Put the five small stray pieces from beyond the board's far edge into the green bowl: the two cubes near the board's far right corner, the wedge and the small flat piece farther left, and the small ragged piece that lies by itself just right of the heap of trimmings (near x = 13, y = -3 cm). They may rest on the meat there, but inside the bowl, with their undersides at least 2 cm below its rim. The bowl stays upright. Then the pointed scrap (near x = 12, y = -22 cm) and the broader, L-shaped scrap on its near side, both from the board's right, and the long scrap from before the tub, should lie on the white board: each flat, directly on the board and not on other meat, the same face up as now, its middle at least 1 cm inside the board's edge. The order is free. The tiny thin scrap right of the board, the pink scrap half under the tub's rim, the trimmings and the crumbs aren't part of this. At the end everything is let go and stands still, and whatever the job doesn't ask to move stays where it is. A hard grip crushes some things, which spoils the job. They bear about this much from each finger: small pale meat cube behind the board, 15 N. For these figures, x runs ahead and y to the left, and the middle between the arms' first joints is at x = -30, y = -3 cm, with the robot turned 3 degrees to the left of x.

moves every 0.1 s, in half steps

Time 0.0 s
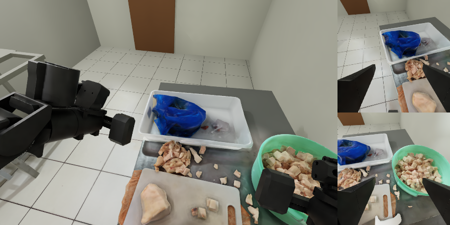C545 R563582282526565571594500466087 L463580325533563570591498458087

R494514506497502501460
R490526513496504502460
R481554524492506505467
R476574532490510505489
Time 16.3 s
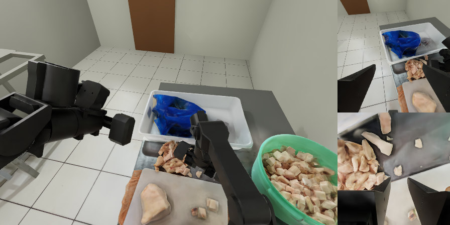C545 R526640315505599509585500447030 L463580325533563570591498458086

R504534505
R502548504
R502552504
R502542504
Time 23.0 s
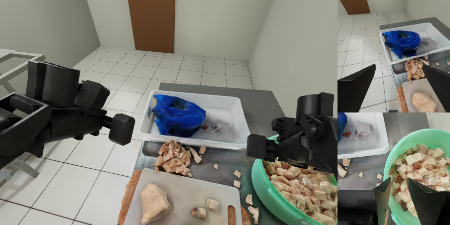C545 R578607311521590537595490470029 L463580325533563570591498458086

R384514532481504493500
R392542530480502495500
R400560530482502496500
R417584529484498507500
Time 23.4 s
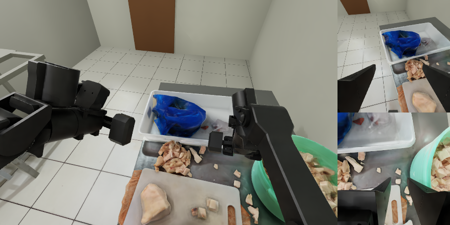C545 R553616318525594523594482470029 L463580325533563570591498458086

R431596528487494518500
R455600524491492527500
R470594519494492529500
R487568513497494520500
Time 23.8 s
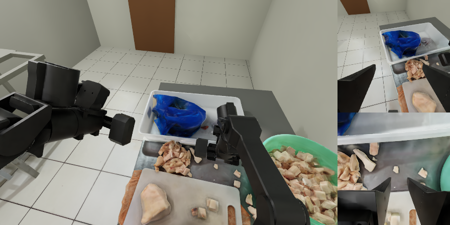C545 R544635322508598518597497475029 L463580325533563570591498458086

R496548510498496511500
R500524504
R499508502
hold
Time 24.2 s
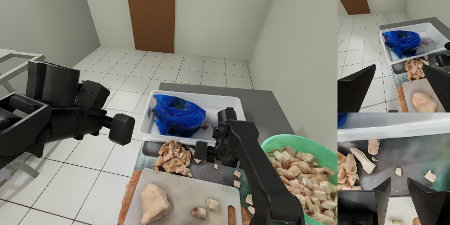C545 R544639322505598518597499476029 L463580325533563570591498458086

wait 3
R502516501500496500500
R502532504500494500500
R503548507
R504550509500496500500
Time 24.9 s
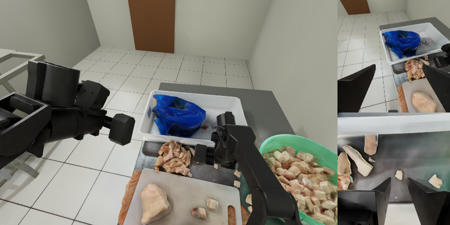C545 R545646323505598518598499479029 L463580325533563570591498458086

R505540508
R504528505
R503514502
R499504502
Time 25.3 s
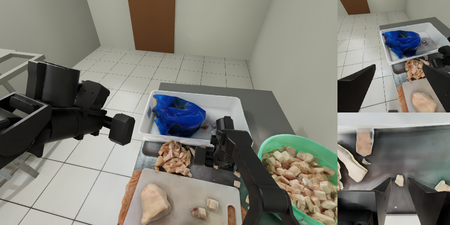C545 R545651324505598518598499479029 L463580325533563570591498458086

hold
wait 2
R500502500500500500495
R500500500500500500495
R498502499500500500495
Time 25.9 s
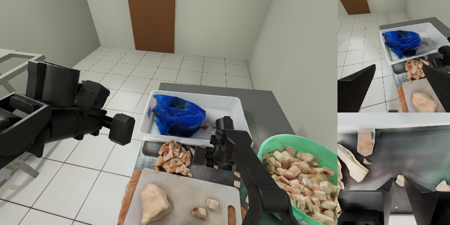C545 R545651324504598518598499480022 L463580325533563570591498458086

R502500501500500500495
R501500498500500500495
R500500500500500500495
R500502500498500499495
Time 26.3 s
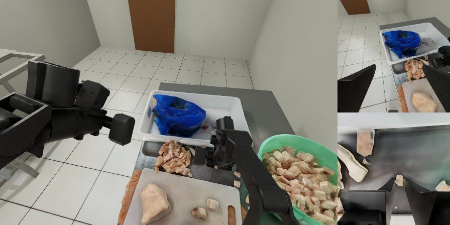C545 R545651324504598518598500480016 L463580325533563570591498458086

R500500500500500500495
hold
hold
hold
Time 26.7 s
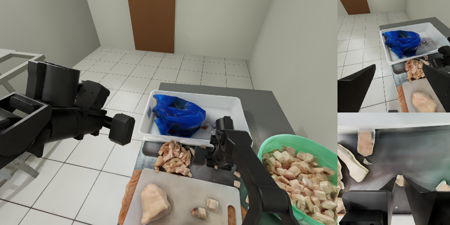C545 R545651324504598518598500480015 L463580325533563570591498458086

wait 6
R500500500500500500495
R500500500500500500509
hold
hold
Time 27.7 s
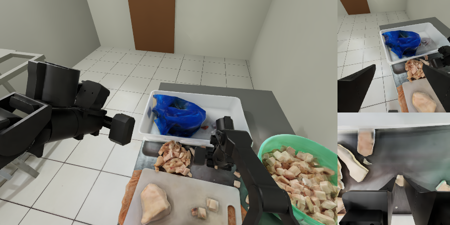C545 R545651324504598518598500480015 L463580325533563570591498458086

hold
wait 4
R498484499
R497468498499502497500
R496436491501504487500
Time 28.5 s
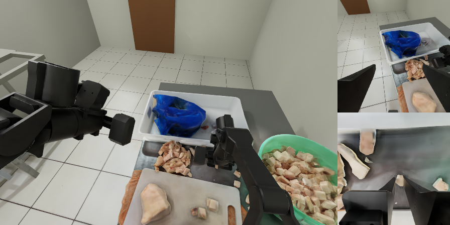C545 R545647323506598517598498479015 L463580325533563570591498458086

R500412481503508476500
R512392470507510469500
R521386461510510469500
R545388457511506478500
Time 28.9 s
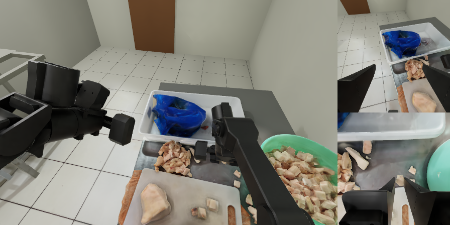C545 R546629318524595520595481474015 L463580325533563570591498458086

R559394457511504490500
R582412454512502500500
R590426452511500505500
R604454449512498507500
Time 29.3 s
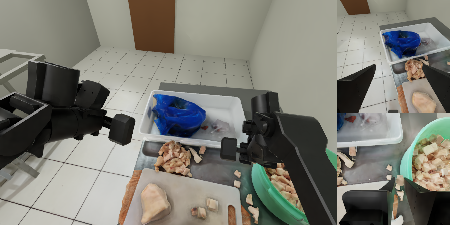C545 R565609308527592527594482470015 L463580325533563570591498458086

R610470450512498507500
R614496455511498509500
R617512459509496508500
R615528462509496508500
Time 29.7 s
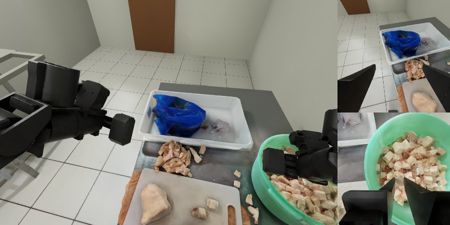C545 R588609299520592534595490471015 L463580325533563570591498458086

R611538465509496508500
R589542473509498508500
R570540477507498507500
R537538490
